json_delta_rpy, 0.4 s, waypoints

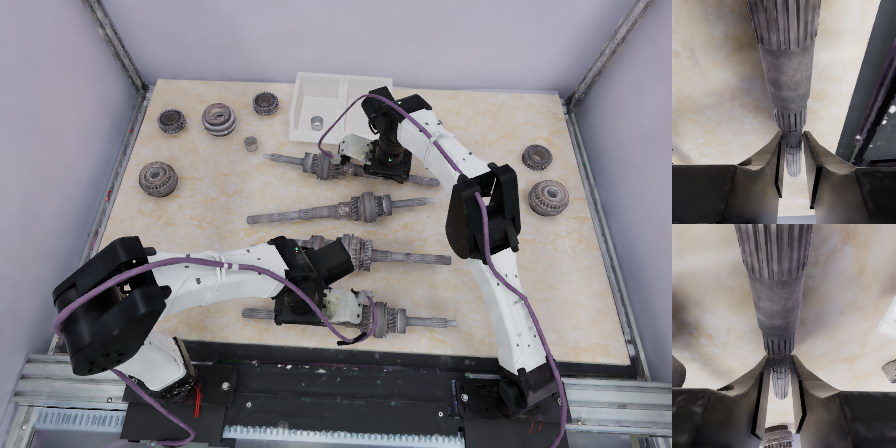R 479 -109 25, 16 2 -99, 98 -9 16, 20. L 136 113 25, -4 -6 -100, -100 3 4, 20. Camera -81 16 840, 46 2 -89, 4 -100 0

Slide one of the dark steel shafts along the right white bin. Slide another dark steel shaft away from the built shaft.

{"right": {"position": {"x": 2.4, "y": -3.7, "z": 3.2}, "rotation": {"roll": -0.5, "pitch": -0.6, "yaw": -0.8}, "grip": 0.00}, "left": {"position": {"x": 4.6, "y": -27.3, "z": 4.9}, "rotation": {"roll": -5.8, "pitch": -1.7, "yaw": 0.3}, "grip": 0.00}}
